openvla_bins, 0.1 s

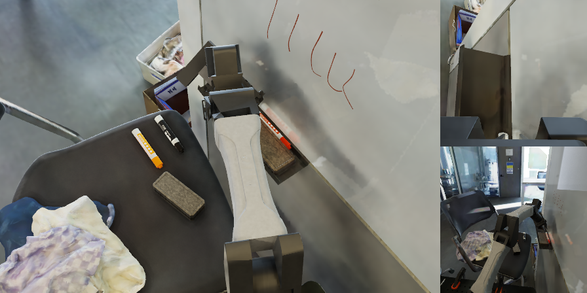R 68 -93 824, 15 -27 95, 68 -67 -30, 18. Camera 829, 0 -49 -87

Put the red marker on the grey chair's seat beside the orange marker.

129 129 129 127 128 128 65
